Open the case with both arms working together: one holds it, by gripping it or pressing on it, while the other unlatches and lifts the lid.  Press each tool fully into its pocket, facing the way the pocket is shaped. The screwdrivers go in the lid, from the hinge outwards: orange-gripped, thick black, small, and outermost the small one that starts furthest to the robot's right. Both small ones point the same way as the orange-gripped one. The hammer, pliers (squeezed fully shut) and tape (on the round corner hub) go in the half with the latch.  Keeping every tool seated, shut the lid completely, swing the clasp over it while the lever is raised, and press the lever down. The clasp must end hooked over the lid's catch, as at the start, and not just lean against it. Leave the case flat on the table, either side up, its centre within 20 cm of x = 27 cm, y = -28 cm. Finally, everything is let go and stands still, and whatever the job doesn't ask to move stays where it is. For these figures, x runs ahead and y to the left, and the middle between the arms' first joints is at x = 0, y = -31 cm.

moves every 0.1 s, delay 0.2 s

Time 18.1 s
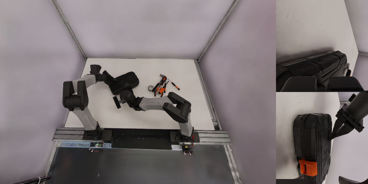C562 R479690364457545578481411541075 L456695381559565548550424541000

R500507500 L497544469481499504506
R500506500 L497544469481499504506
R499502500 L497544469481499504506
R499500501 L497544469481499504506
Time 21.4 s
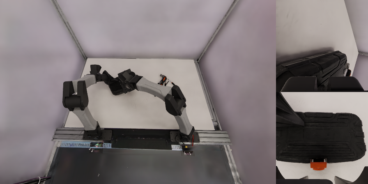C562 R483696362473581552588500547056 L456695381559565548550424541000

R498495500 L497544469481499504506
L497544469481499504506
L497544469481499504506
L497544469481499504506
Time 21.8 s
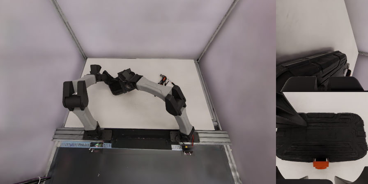C562 R482695362471582550588502547056 L456695381559565548550424541000

L497544469481499504506
L497544469481499504506
R499506503497500498500 L497544469481499504506
R498510505495499496500 L496544469481499504506
R499510504495499496500 L496544469481499504506
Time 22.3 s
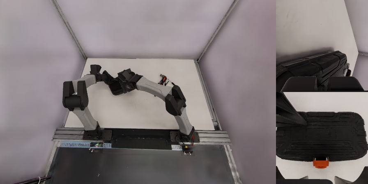C562 R482695361472582550588502547056 L456695381559565548550424541000

R501510503495499497500 L497544469481499504506
R503506503497499497500 L497544469481499504506
R500503507 L497544469481499504506
R499502508 L497544469481499504506
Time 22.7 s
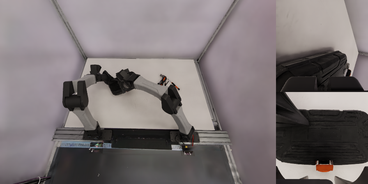C562 R479698362473585546588502548056 L456695381559565548550424541000

R499503509 L497544469481499504506
R500504509 L497544469481499504506
R502504508 L497544469481499504506
R504503506 L497544469481499504506
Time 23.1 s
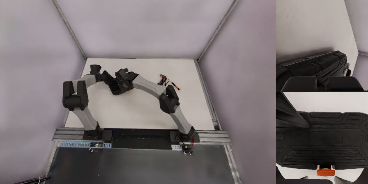C562 R478699364473585545588503547056 L456695381559565548550424541000

R504502504 L497544469481499504506
R503500503 L497544469481499504506
R503500503 L497544469481499504506
R503500503 L497544469481499504506
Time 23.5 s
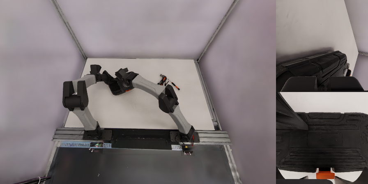C562 R478700365474585545588502547056 L456695381559565548550424541000

R503501503 L497544469481499504506
R502501502 L496544469481499504506
R501501501 L497544469481499504506
L497544469481499504506
L497544469481499504506
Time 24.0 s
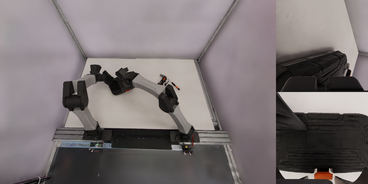C562 R478699366474585545588502548056 L456695381559565548550424541000

L497544469481499504506
R500500500499500501470 L497544469481499504506
R500501500499500501470 L497544469481499504506
R500500500499500501483 L497544469481499504506
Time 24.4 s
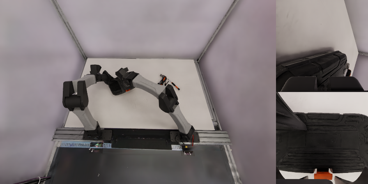C562 R478700366474585545588502548049 L456695381559565548550424541000

R498500499500500501493 L496544470481499504506
R498500499500500501493 L496544470481499504506
R498500500500500501493 L497544470481499504506
L497544470481499504506
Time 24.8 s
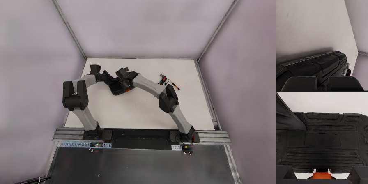C562 R479700366474586544588502548034 L456695380559565548550424541000

L497544470481499504506
L496544470481499504506
L497544470481499504506
L497544470481499504506
L497544470481499504506
L497544470481499504506
L497544470481499504506
R497496502509501506505 L498530479487500503506
R495491503519502511500 L498516489494500502506
R495486503525503516500 L499504495498500501506
R496477499528502518500 L500493500502500500506
R498482495527502517500 L500480497505501501506
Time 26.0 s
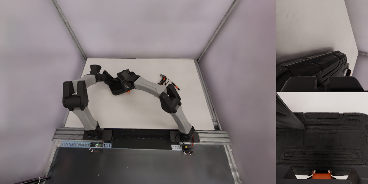C562 R479702366469581550588504548034 L456695380559565548550424541000

R500486493525502516500 L501467495509502501506
R508500488520504511500 L501463485509506501500
R516514483515506506500 L503465475507509500500
R515513478509508503500 L504479463501513500500
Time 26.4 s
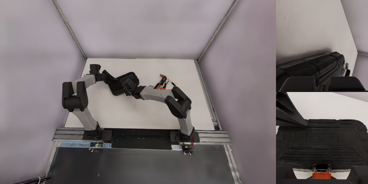C562 R480702364459561568587504549034 L456691381558563551552423537002

R514512473504509500500 L504492455496515499500
R516512467499510497500 L503499449492516498500
R519512461497511496500 L503499447492516497500
R523512455496511496500 L504498445492516497500
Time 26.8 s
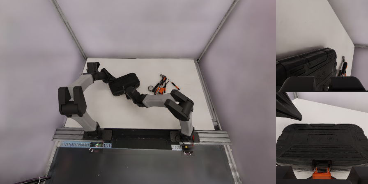C562 R480702361458547577589505546034 L456684375561562549557422526002

R526513452496511495500 L504496444493516497500
R528514449496512495500 L505495445493517497500
R530514447496512494500 L504495445493516496500
R532514446496512494500 L504495445493516496500
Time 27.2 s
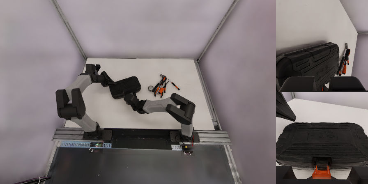C562 R482703350462546580591506540035 L456684364567564538561424521002

R534514445496512493500 L504494446493516496500
R535514446496511493500 L504493446493516496500
R536513447497510493500 L504493447493516496500
R537512449498509493500 L504492448494515495500
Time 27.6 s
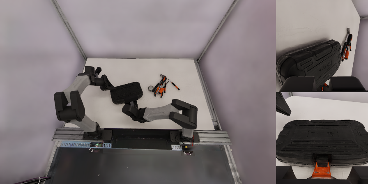C562 R485705335468547582594506533035 L456683353571566525564425515002

R536510451499508494500 L504490449494515495500
R534506456500507494505 L504490449494514495500
R529497463503508496500 L504490449494514495500
R524491471505508498500 L504490450494514495500
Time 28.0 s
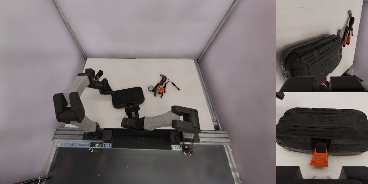C562 R490710317472552580595505530026 L456683342574566512566425508002

R500500500500500500500 L500500500500500500500
R500500500500500500500 L500500500500500500500
R499499504 L500500504
R503500500
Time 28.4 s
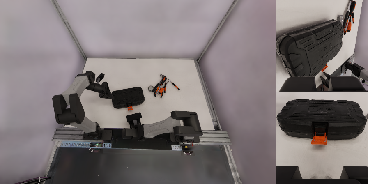C562 R492711309474552581596505528025 L456682335575567503566425504002

R503500499
R503500500
R503500500
R503500500
R503500500
R503500500
R503500500
R503500500
R503500500
R503500500
R503500500
R503500500
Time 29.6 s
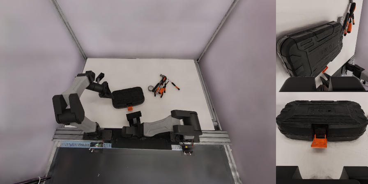C562 R492711310474552581596506527025 L456682335574567504567426503002

R503500501
R503500501
R502500501
R502500501
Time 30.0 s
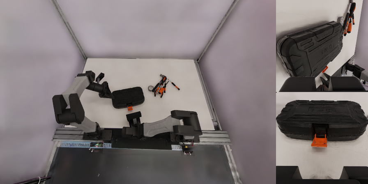C562 R492711309474552581596505528025 L456682335574567504567426503002

hold
hold
hold
hold
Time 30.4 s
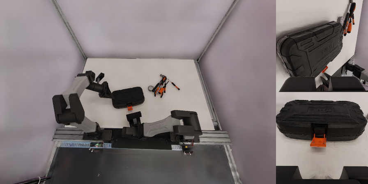C562 R493711310475552582596504527025 L456682335574567504567426503002

R497482500500499504500 L517502516500493498500
R493465500500497508500 L532505532500486497500
R497454498500492506500 L546506541500483496500
R500445496499487504500 L554506541500482494500
R512449495499481496500 L545512532500485495500
R524458495498477489500 L534520522500489497500
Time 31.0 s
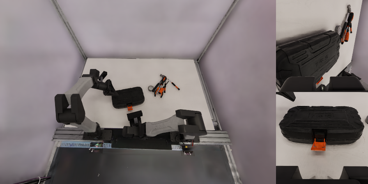C562 R493704310471550581595507530025 L465683342575565510564424511002

R521462494498472489500 L519529512499493500500
R512461492497468493500 L510536504497495502500
R506466501499466497500 L503534500496496503500
R506472507502464500500 L500531497497497504500
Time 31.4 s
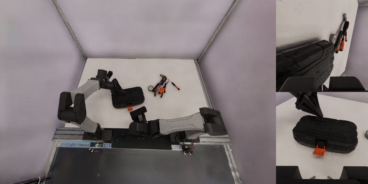C562 R497690308458552574588503548025 L475687348577561516559421517002

R506483515504463501491 L498529496497498507500
R503487518505462503491 L495531494497498509500
R497486518505460506500 L493531491496498510500
R494484516505459508506 L492531488495499511500
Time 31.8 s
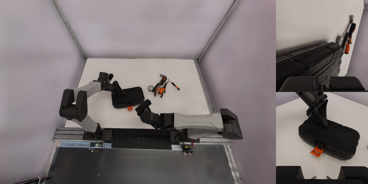C562 R504686312443555561573500569016 L475694348576563517560423521002

R492481514505457510493 L493529484493500510500
R491480513506456512493 L494528480491500509500
R493481511506456512500 L497529469489503508500
R495485508506456511500 L500529458488506508500
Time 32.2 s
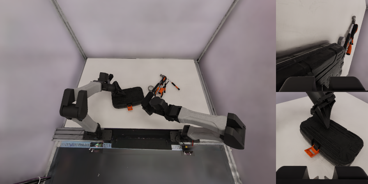C562 R508687322428556542552502585010 L475695348575564517560423522002

R497489504502456510500 L502529451488509508500
R498484504500457512500 L503528444488511509500
R496473522504465513500 L503528440489513510505
R495469538508473514500 L501527438489514511505
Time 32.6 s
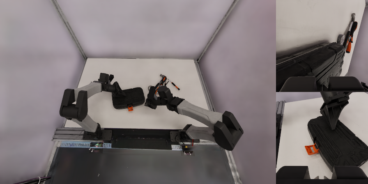C562 R511690327417554515523508597010 L476695345577563514560422520001

R494472528508481512500 L499526437489515511505
R494476513507487510500 L498525436490515511505
R495480498506490507500 L498525436490516511505
R494481498505492506500 L497524437490516511506
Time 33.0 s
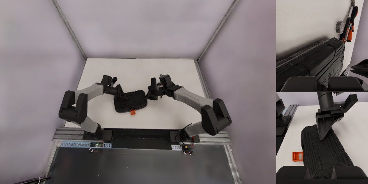C562 R511687337412547499504508600010 L480695337578562506561422511001

R495482501505494506500 L496523441491516511506
R494481503505495506500 L494523444491515512506
R495483504505497505500 L494522450493513512506
R497487504504498503500 L493522455494512511505
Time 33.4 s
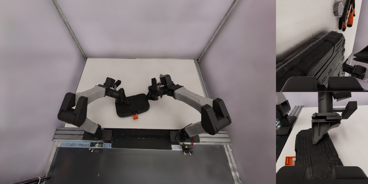C562 R511686336411545495498507600010 L483695328579562496562421503001

R499493502 L491520466496508511505
R500495502 L489519477497505510505
R501498501 L488519480497503510506
R501498500 L488519480497503510506
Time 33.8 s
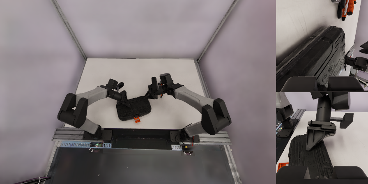C562 R509683336410543493495504600010 L485695323578562489562421498001

R500498500 L488519480497503510506
L488519480497503510506
L488519480497503511506
L488519480497503511506
L488519480497503510506
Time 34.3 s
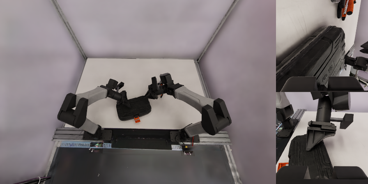C562 R509682336410542493494503600010 L485695323578562489562421497001

L488519480497503510506
L488519480497503511506
R494507502502502502500 L494507489500501505506
R488513503506504504500 L499495499503500500506
R489527500504504502500 L498486507507494502506
R492540494499503499500 L496478514511488505500
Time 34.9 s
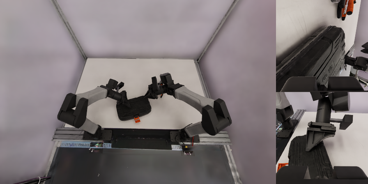C562 R509682337409541495495502600010 L485695323578562489562421497001

R496538496498503498500 L498477507515482512507
R499537498497503497500 L500481498517478518507
R503539496495503495500 L500495486517474526500
R505539493494503493500 L496509480515470532500
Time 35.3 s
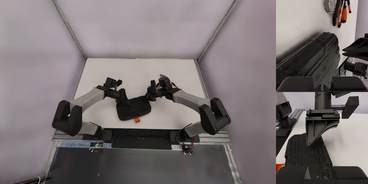C562 R507688335408540496496501600010 L485688325575566504566425495007

R509540490492504491500 L486519482515466538500
R512541487490504489500 L475523485516462542500
R513541486489504489500 L472516493521461542507
R514542484488504488500 L475500503529461538507
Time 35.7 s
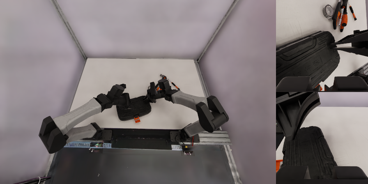C562 R508694335410543497499504600010 L491684315554579528583445494009

R514542483488504488500 L483494504530463535500
R514541483488504489500 L485493499528466533500
R514541483488504489500 L495498494525471530500
R514541483488504489500 L504500491523475527500
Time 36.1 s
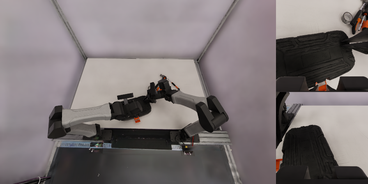C562 R508694335410544497499504600010 L493685307514583554597478510016

R514541483488504489500 L499506493517483518500
R514541483488504489500 L492510496513489510500
R514541483488503488500 L479512498509495508500
R514540483488503488500 L479516498507498509500
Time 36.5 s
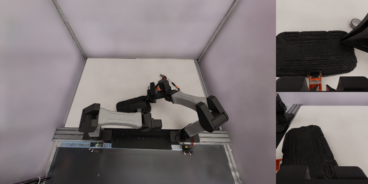C562 R508694335410543498499504600010 L502688301484573566596496528016

R514541483488503488500 L481516498505500509500
R514540483488503488500 L485512499504501508500
R514540483488503488500 L489504500503502506500
R514540483488503488500 L490502501503502505500
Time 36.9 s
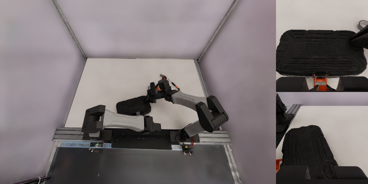C562 R508694335410543498499504600010 L499692300478570568594498533016

R514540483488503488500 L490502501503502506500
R514541483488503488500 L490502501503502506500
R514540483488503488500 L491501500503502505500
R514540483488503488500 L493501500502502504500
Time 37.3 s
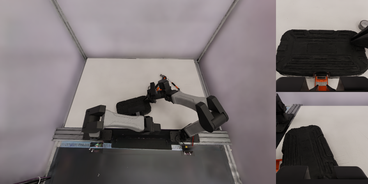C562 R508694335410543498499504600010 L498692300477570568594499533016

R514540483488503488500 L495501500501501503500
R514540483488503488500 L498500501
R514540483488503488500
R514540483488503488500
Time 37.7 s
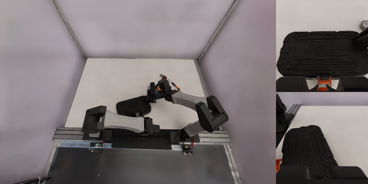C562 R508694335410543498499504600010 L496692300476567570595501531016

R514540483488503488500
R514540483488503488500
R514540483488503488500 L502502502
R514540483488503488500 L504504503
R514540483488503488500 L505505504500499499500
R514540483488503488500 L507506505
R514540483488503488500 L508506506500498498500
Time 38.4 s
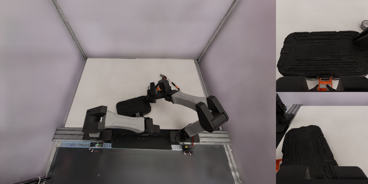C562 R508694335410543498499504600010 L496693300475567570595503531016

R514540483488503488500 L509506507
R514541483488503488500 L510504507500498497500
R514540483488503488500 L510501506500499496500
R514540483488503488500 L511499504500499495500
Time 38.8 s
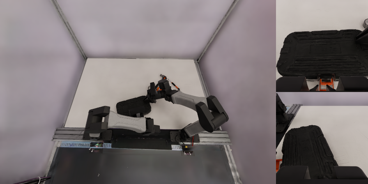C562 R508694335410543498499504600010 L496695301472566570595506532016

R514540483488503488500 L512499504500499494500
R514540483488503488500 L512499504500499494500
R514540483488503488500 L511499504500500495500
R514540483488503488500 L511499503500500495500
R514540483488503488500 L509499502500500496500
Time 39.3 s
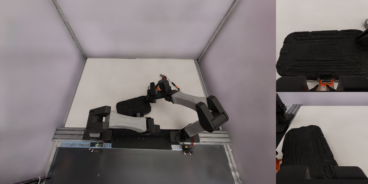C562 R508694335410543498499504600010 L496695302472566570594506533016

R514540483488503488500 L507498501500500497500
R514540483488503488500 L503499500
R514540483488503488500
R514540483488503488500
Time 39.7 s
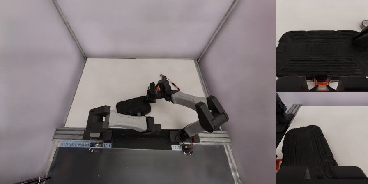C562 R508694335410543498499504600010 L498695302474567570594502533016

R514540483488503488500
R514541483488503488500 L498501503
R514540483488503488500 L498503505
R514540483488503488500 L498503505
R514540483488503488500 L496503506
R514540483488503488500 L494504506
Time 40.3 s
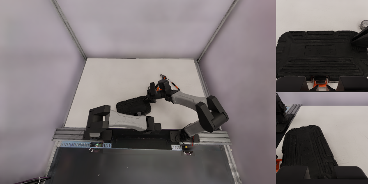C562 R508694335410543498499504600010 L499695303475567570594501533016

R514540483488503488500 L492504505
R514541483488503488500 L492503503
R514541483488503488500 L491503502
R514540483488503488500 L491503502
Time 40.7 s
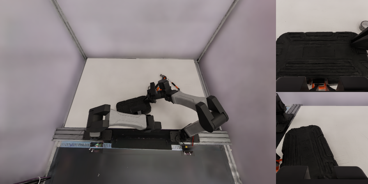C562 R508694335410543498499504600010 L499695304475567570595502532016

R514540483488503488500 L491503502
R514541483488503488500 L491503502
R514541483488503488500 L491503502
R514540483488503488500 L491503502
R514540483488503488500 L491503502
R514541483488503488500 L492502499
R514541482488503488500 L493501497
R514540483488503488500 L494500494
R514540483488503488500 L495499492
R514541483488503488500 L496499492
R514540483488503488500 L495499493
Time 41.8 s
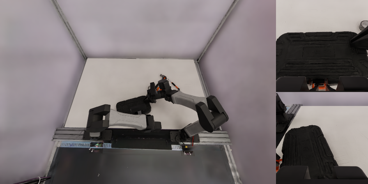C562 R508694335410543498499504600010 L499695304475567570595502532016

R514541482488503488500 L495499493
R514540483488503488500 L494499493
R514541483488503488500 L494499493
R514540483488503488500 L494499493
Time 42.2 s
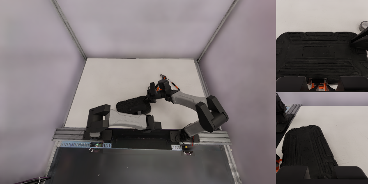C562 R508694335410543498499504600010 L499695304475567570594500533016

R514541482488503488500 L494499494
R514541483488503488500 L494499497
R514540483488503488500 L496500498
R514540483488503488500 L497500499
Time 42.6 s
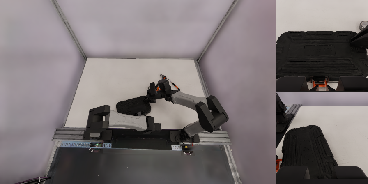C562 R508694335410543498499504600010 L499695303475566570595501533016

R514540483488503488500 L498500499
R514540483488503488500
R514541483488503488500
R514540483488503488500 L500502502
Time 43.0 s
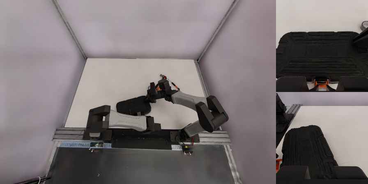C562 R508694335410543498499504600010 L498695303474566570594502533016

R514540483488503488500 L500503505
R514541483488503488500 L500503505
R514541483488503488500 L499504506
R514540483488503488500 L497505508
R514540483488503488500 L498505509
R514540482488503488500 L501502509
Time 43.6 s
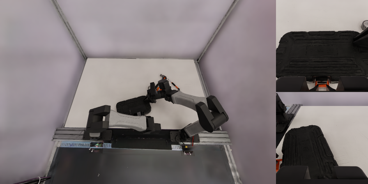C562 R508694335410543498499504600010 L497695303473566570594503533016

R514541483488503488500 L505500507500500497500
R514540483488503488500 L505499506500500496500
R514540483488503488500 L505499505500500496500
R514540483488503488500 L505499505500500496500
